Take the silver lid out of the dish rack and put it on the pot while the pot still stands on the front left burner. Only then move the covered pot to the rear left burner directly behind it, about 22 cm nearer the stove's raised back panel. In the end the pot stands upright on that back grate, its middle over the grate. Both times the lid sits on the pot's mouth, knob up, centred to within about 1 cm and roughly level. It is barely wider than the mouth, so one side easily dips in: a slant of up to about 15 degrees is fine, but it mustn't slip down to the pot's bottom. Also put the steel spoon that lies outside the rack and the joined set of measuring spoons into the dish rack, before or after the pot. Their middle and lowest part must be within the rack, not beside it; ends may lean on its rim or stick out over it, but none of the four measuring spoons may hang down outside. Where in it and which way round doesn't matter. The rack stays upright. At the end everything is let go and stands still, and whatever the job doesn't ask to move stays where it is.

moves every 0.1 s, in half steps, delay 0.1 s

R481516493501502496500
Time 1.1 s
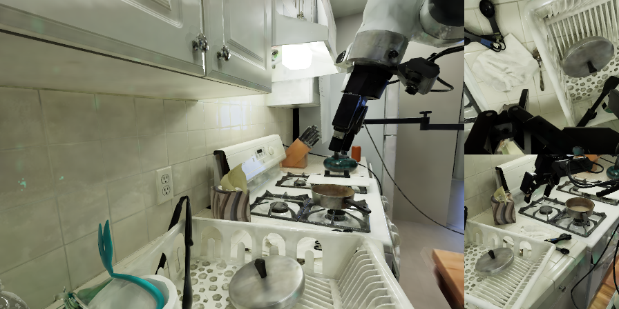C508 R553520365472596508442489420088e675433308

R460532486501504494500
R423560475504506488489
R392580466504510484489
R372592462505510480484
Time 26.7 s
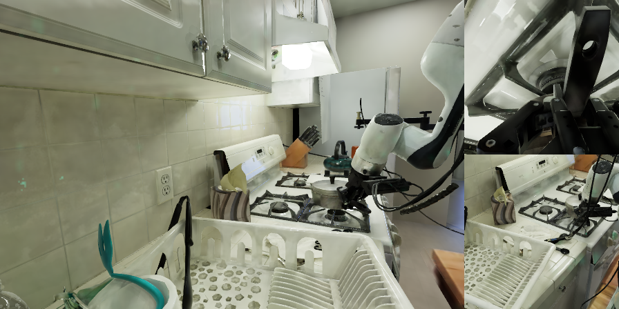C508 R601582446491591541402500478021e650438372

R500496502
R499496504
R499498504
hold
hold
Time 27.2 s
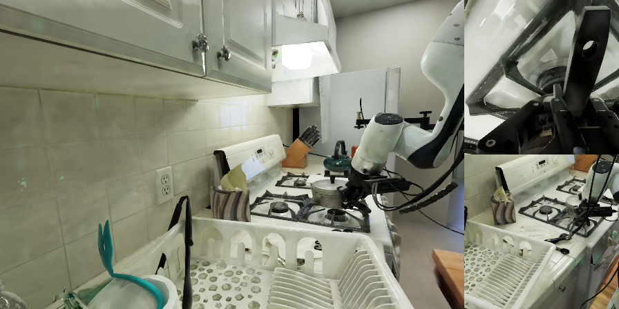C508 R601582446491591541402500479021e650438371

hold
R498476502
R498454502
R479444509
R462442515
R438460521
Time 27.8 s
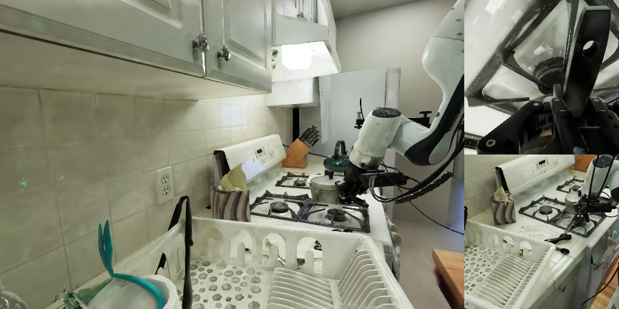C508 R598575448490591540402498479021e647436368

R422478523
R437496517
R436504527
R430510536
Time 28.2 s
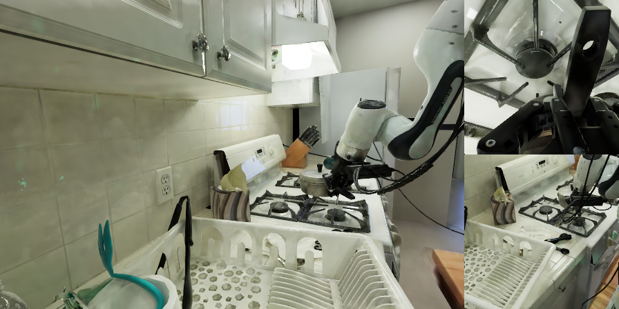C508 R587571450490590542402499478021e643435366

R440514536
R428518538
R421522541
R432524537
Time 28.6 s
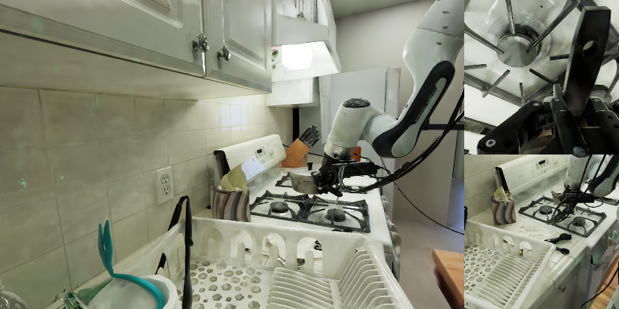C508 R578570454491590542402500479021e641436369

R424522540e486542559
R419522543e481546560
R434522537
R430524540
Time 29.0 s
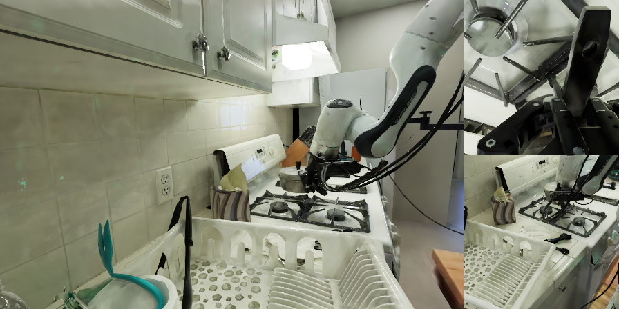C508 R567569458490590542402499478021e638439374

R427526544
R442528540
R442542538
R451554533
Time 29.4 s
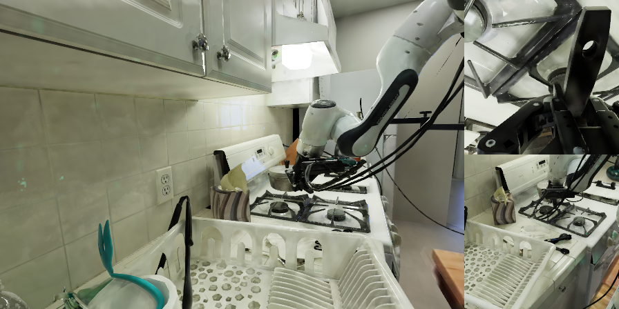C508 R559569461490590543402499478021e636443378

R457560530
R465558529
R478558525
R491556523
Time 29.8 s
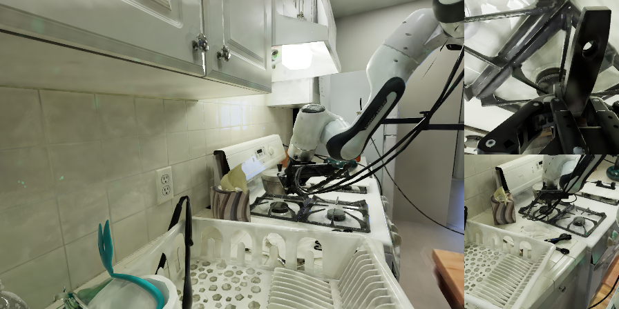C508 R552573463489591541403499478021e633448383

R499552518
R502548516
R502546514
R500540514
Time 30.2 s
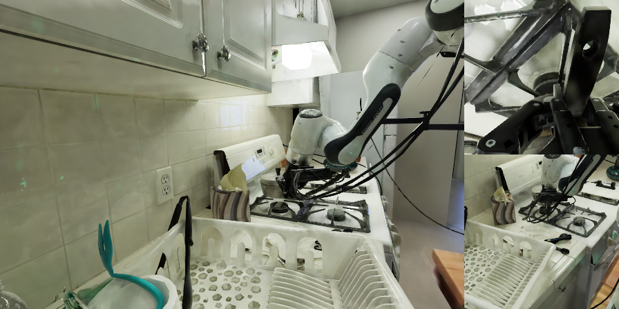C508 R552577464490591540403499477021e632450385

R498540514
R498540512
R500538512e487526520
R500538512e487526518
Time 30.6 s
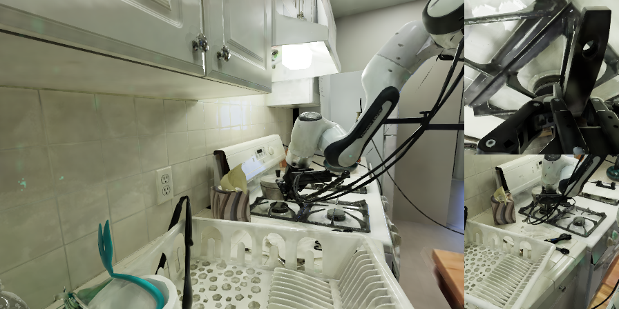C508 R552579464490591540403500477021e632451386

R498534512
R497530510
R497528508
R497526508
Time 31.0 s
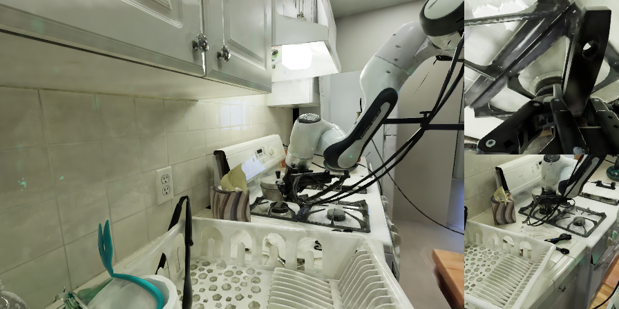C508 R552580465491591541403501477021e631452386

R497526508
R497526508
R497526508
R497520506
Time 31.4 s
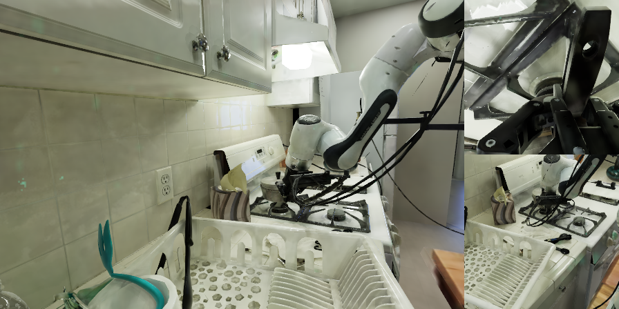C508 R552582465491591541402500478021e630453387

R497512504
hold
hold
R502496498
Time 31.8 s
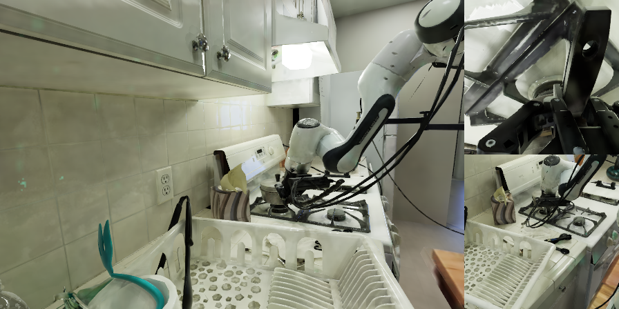C508 R551584466490591541402499478021e630455389

R504496499
R504496499
R504496499
R504496499
R504496499
R504496499
R504496499
R504496499500500498524
R504496499500500500524
R502496498500500500524
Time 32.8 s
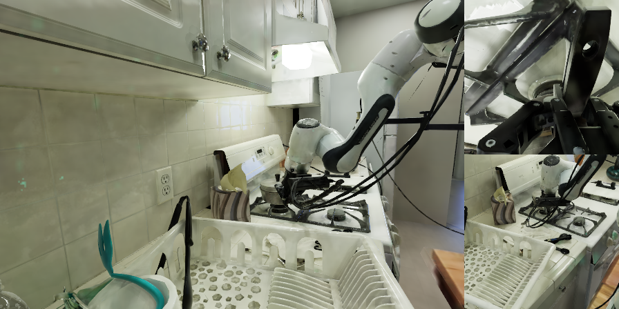C508 R551583466491591541402500478028e630455389

R503500496498500500516
R508466473498500500510
R511428453
R517392436
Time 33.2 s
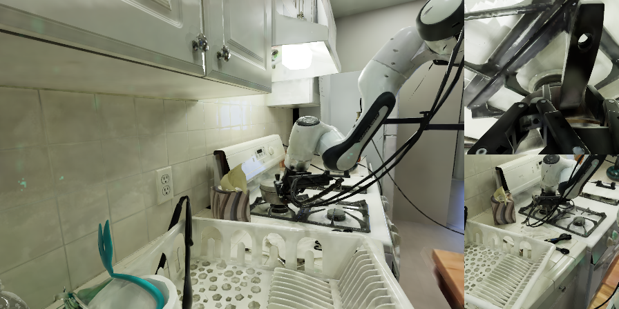C508 R551580466490590542402500478046e631452387

R527370427
R533404440
R533448456499498494500
R529486470497498495500
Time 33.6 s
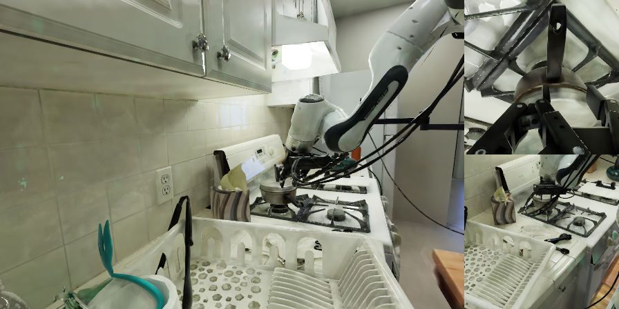C508 R551562459490590543402499479047e633442376

R519508480494498497500
R512512488492498499500
R505510493494496501500
R503506496
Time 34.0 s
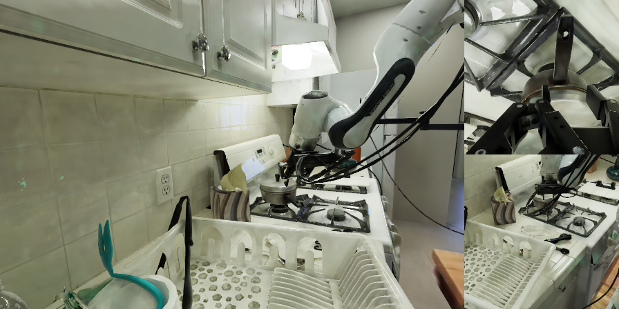C508 R554562457492590542402501479047e633439372

R496504497
R494502499
R492502499
R492502499
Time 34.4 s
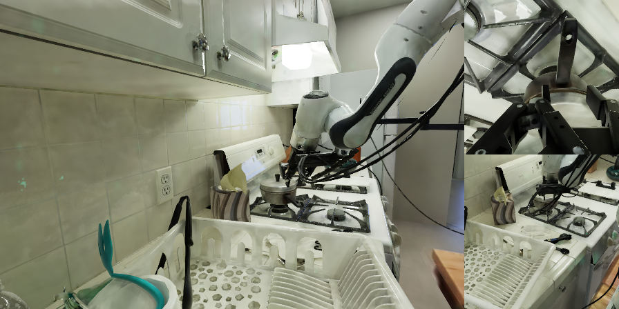C508 R554563456492591541402501478047e634439372

R494502501
R496502501
R498502502
hold
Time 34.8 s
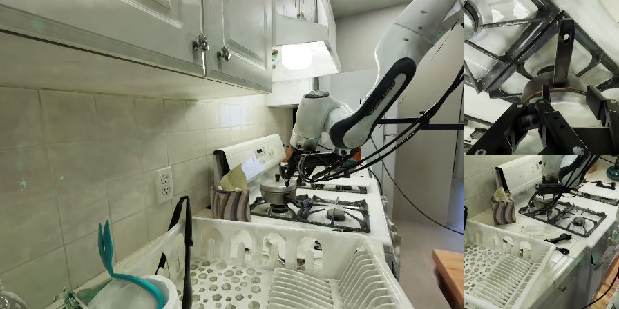C508 R554563456491591541403500478047e634439373

hold
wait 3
R489502480492490501500
R478504456485480504500
R461510418473464508500
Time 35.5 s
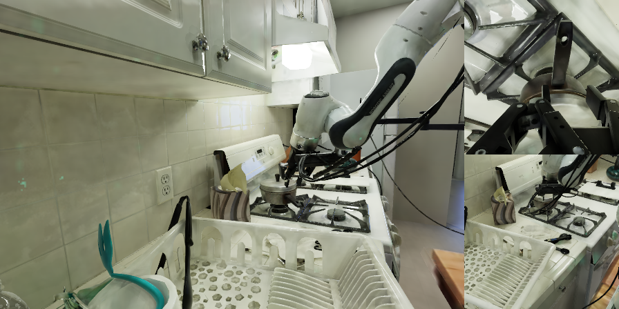C508 R552563454488592537403498474047e636439373

R453516388462452511500
R448518369458444512500
R447520363456442514500e566534544
R445522359454440514494e566552558
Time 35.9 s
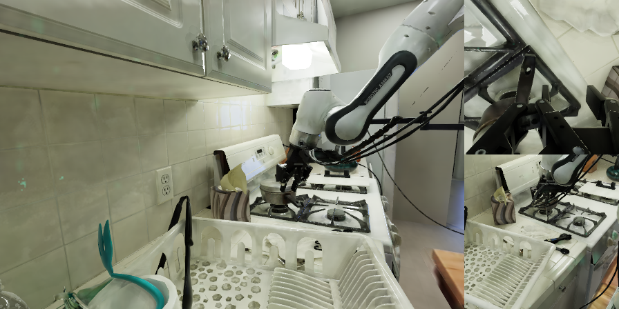C508 R545564440477596518412487455047e641441375

R443524359452438513494
R440522356449438515494
R437520358447438515500
R439516372451444515500
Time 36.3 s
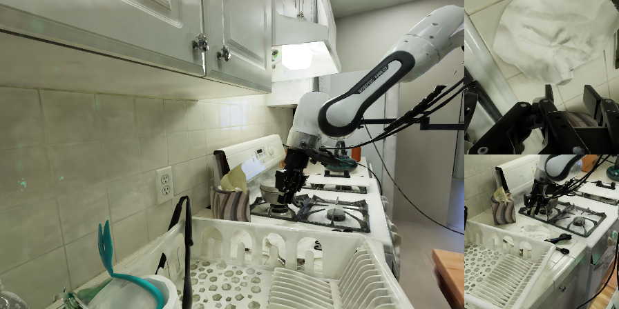C508 R536567416471594484433467433040e649450385

R443512387456450514500e505600576
R454512415464460511500e493582560
R465510434471468506500
R477508460482480501500
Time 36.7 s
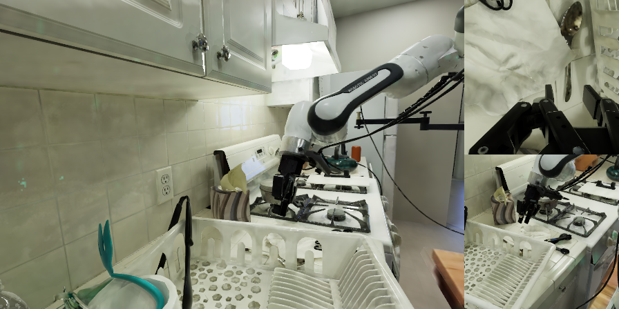C508 R529568401470586460453449428040e652461393

R489506480490488499500
R497504492495494495500
R503504494497496493500
R505504495499498492500
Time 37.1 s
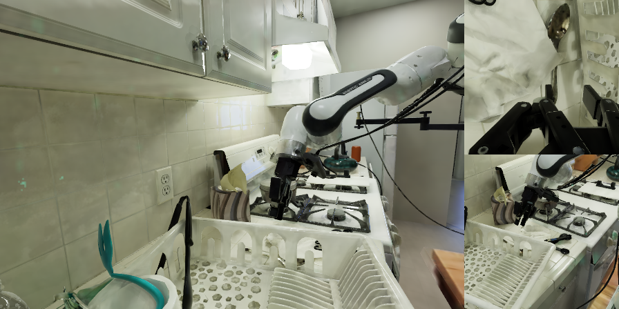C508 R527569399469584455456445428040e651465396

R505504495499498492500
R503504496499498494500
hold
R502504502
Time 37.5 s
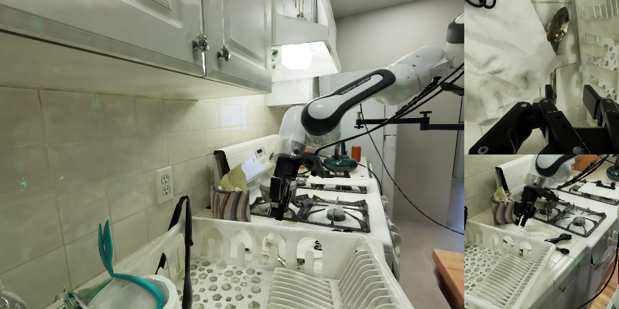C508 R527569398472584454457446428040e650465396

R502504502
R504506503
R504506503
R502504502
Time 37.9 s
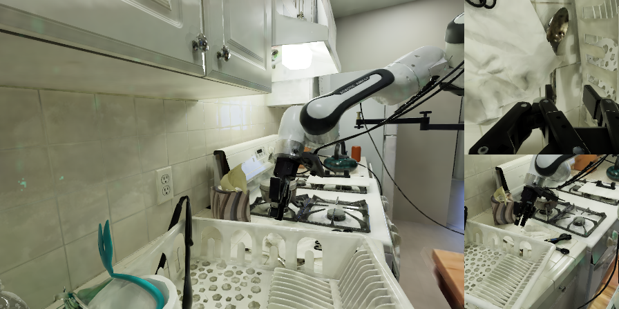C508 R527569398472584454457446428040e650465396

hold
hold
hold
hold
